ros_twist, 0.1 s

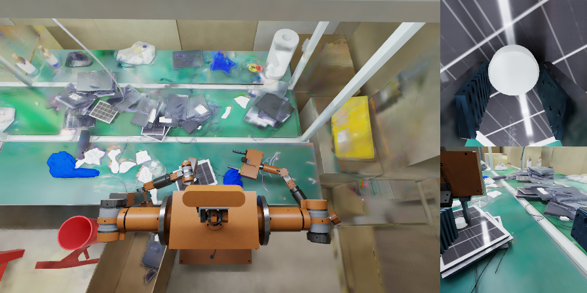R 339 -95 184, 31 93 -18, 95 -32 1, 88. L 256 138 67, 0 0 -100, -98 19 0, 35. Camera -33 -8 1342, 36 -1 -93, 0 -100 1

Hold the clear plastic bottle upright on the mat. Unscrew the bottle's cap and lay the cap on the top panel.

right_twist: {linear: {x: 0.000, y: 0.000, z: 0.000}, angular: {x: 0.00, y: 0.00, z: 0.00}}
right_gripper: {position: 0.088}
left_twist: {linear: {x: -0.008, y: -0.009, z: 0.000}, angular: {x: 0.00, y: 0.00, z: 0.00}}
left_gripper: {position: 0.034}
